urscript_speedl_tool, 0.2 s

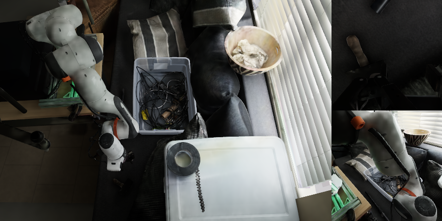R -230 1318 320, 11 99 -9, 77 -3 64, 60. Camera 1128, -1 89 45, 100 1 0

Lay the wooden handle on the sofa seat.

speedl(in_tool([0.059, 0.141, -0.084, 0.09, 0.21, 0.55]), a=5)
rq_move(80)
